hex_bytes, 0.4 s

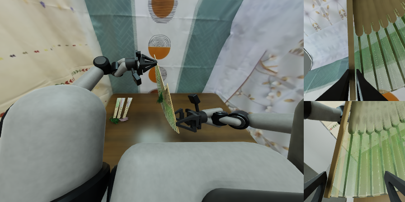R 101 329 203, -99 -1 -13, -11 60 79, 84. L 14 166 420, 99 -1 12, -4 92 38, 10. Base. Camera 533, 0 72 70, 100 0 0

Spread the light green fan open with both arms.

89E80B8108018167D70007BC7D57EB7FD7C7826FFF800800800
